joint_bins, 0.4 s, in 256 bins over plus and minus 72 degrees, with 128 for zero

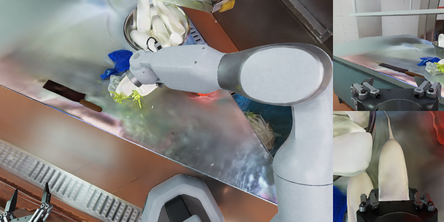R joints -127 -75 65 75 -138 29 40, 647 -205 52, 30 -24 -92, -94 -24 -25, 62. L joints 99 -62 -73 -135 -41 35 22, 420 330 197, 93 -26 -27, -27 -96 1, 90. Camera 282 -60 770, 27 -14 -95, -47 -88 0

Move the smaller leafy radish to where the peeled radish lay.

138 131 129 150 126 130 125 62 128 128 128 128 128 128 128 255
